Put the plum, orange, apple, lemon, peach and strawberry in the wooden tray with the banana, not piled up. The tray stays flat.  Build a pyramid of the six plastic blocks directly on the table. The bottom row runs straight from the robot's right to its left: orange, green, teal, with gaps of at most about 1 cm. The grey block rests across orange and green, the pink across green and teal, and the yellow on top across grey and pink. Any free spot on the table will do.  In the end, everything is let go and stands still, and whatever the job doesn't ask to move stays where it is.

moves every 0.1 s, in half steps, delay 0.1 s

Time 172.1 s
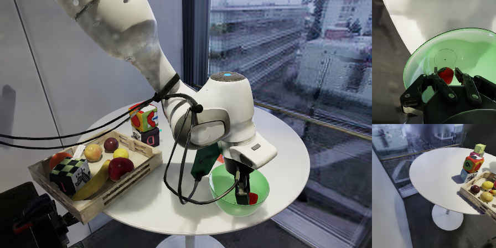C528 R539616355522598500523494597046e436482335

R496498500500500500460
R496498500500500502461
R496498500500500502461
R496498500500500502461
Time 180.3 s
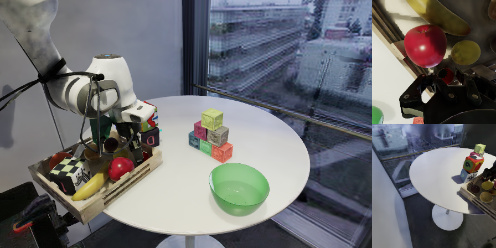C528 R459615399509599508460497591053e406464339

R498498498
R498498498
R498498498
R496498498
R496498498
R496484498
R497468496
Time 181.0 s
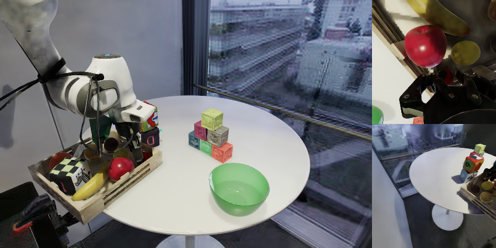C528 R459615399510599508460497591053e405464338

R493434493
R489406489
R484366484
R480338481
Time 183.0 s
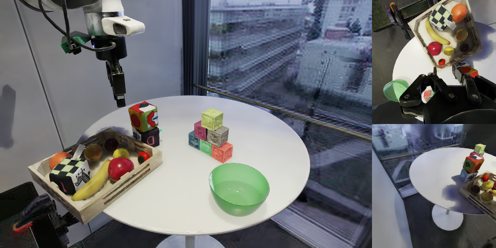C528 R454559391500600501459499591053e379453304

R510504503
R506506503
R502504502
hold
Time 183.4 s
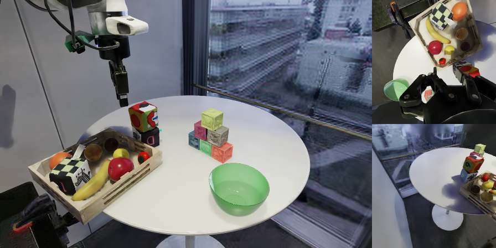C528 R456559391500600500460500592053e380453306

hold
hold
hold
hold
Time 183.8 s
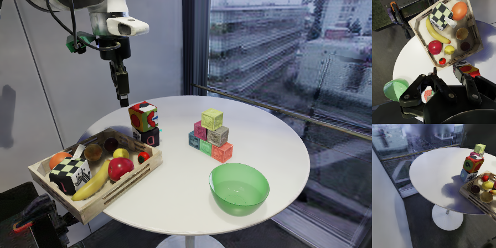C528 R456560392500600500460500592053e381453306

hold
hold
hold
hold
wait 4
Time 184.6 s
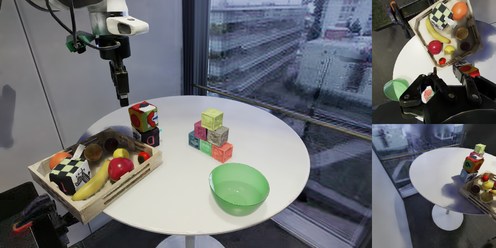C528 R456559392500600500460500592053e380453306

hold
hold
hold
hold
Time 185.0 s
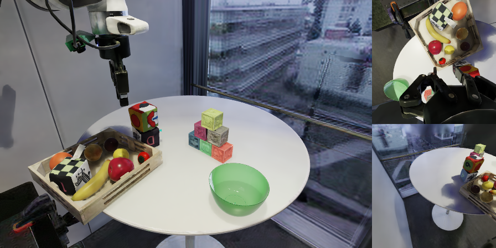C528 R456559392500600500460500592053e380453306

hold
hold
hold
hold
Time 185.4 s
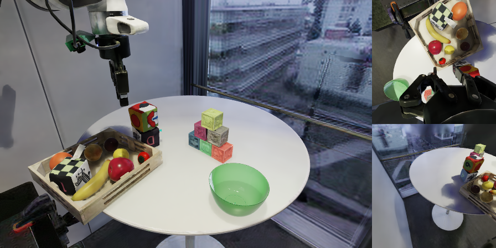C528 R456559392500600500460500592053e380453306

done
